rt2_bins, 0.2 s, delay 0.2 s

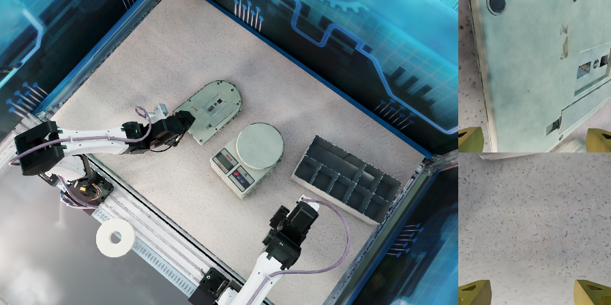R 291 -305 152, 41 0 -91, 0 -100 0, 43. L 336 137 71, 67 -11 -74, 73 -12 68, 57. Camera 138 -195 1281, 17 13 -98, 62 -79 0

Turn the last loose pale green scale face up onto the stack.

0 128 128 128 128 128 128 135 128 128 126 129 128 126 98
